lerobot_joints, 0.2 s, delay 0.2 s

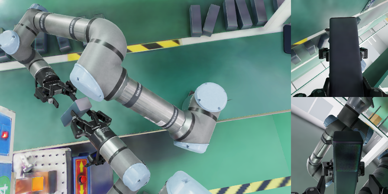R joints 92 -30 51 -7 -67 -43, 464 -8 216, -91 36 21, -41 -69 -60, 71. L joints -103 -96 -158 59 83 220, 390 1 255, 91 -33 -25, 41 68 60, 50. Camera 107 63 1045, 12 -25 -96, -90 -44 0
{"right_j1.pos": 91.6, "right_j2.pos": -30.4, "right_j3.pos": 50.9, "right_j4.pos": -7.3, "right_j5.pos": -67.1, "right_j6.pos": -43.2, "right_grip.pos": 81, "left_j1.pos": -102.8, "left_j2.pos": -95.7, "left_j3.pos": -157.6, "left_j4.pos": 58.7, "left_j5.pos": 82.9, "left_j6.pos": 219.7, "left_grip.pos": 57}

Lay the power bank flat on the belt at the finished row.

{"right_j1.pos": 93.1, "right_j2.pos": -34.6, "right_j3.pos": 58.7, "right_j4.pos": -10.1, "right_j5.pos": -66.5, "right_j6.pos": -42.9, "right_grip.pos": 80, "left_j1.pos": -102.8, "left_j2.pos": -95.8, "left_j3.pos": -157.6, "left_j4.pos": 58.8, "left_j5.pos": 83.0, "left_j6.pos": 219.6, "left_grip.pos": 12}
